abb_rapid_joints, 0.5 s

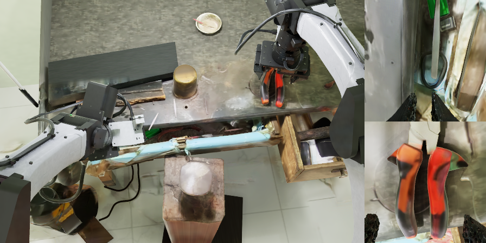R joints 9 140 129 -79 0 25, 468 -236 55, 0 0 -100, -29 -96 0, 75. L joints -21 109 63 -25 -8 65, 380 185 4, 36 0 -93, -93 -7 -36, 16. Camera 25 30 836, 41 -3 -91, -11 -99 -1
T_ROB_R: MoveAbsJ [8.8,139.8,128.9,-78.9,0.1,24.9], vmax, fine, tool0;
T_ROB_R: g_MoveTo 75.1;
T_ROB_L: MoveAbsJ [-21.5,108.6,63.1,-24.6,-8.4,65.4], vmax, fine, tool0;
T_ROB_L: g_MoveTo 16.5;

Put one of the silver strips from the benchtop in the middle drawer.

T_ROB_R: MoveAbsJ [8.8,139.7,128.9,-78.9,0.1,24.9], vmax, fine, tool0;
T_ROB_L: MoveAbsJ [-25.3,111.0,74.1,-33.3,-4.0,37.4], vmax, fine, tool0;
T_ROB_L: g_MoveTo 23.1;
